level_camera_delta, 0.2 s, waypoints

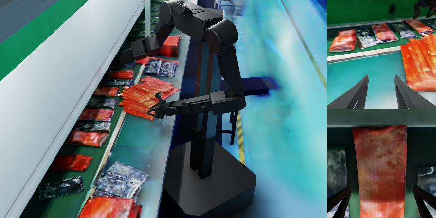R -417 1158 1997, -28 96 5, 14 -1 99, 100. L -75 1091 1575, -87 36 33, 36 0 93, 41. Base. Camera 1225, 0 56 83, 100 0 0

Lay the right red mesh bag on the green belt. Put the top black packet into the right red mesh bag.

R514474498500500500501 L500500500
